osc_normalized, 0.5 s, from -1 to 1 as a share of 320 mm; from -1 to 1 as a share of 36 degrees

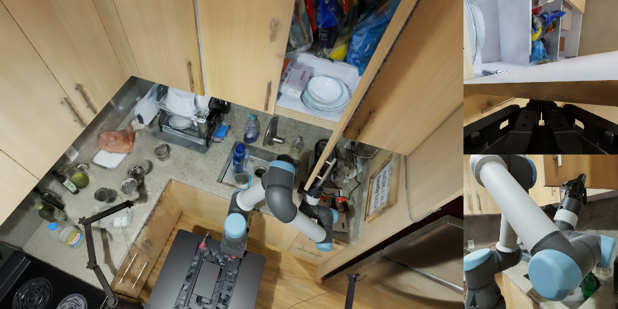R 297 -355 765, 57 -9 82, -81 11 57, 1. Camera -444 -110 1876, 52 15 -84, 28 -96 0

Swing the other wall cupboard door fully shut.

[0.224, 0.285, -0.005, 0.050, 0.181, -0.141, 1.00]
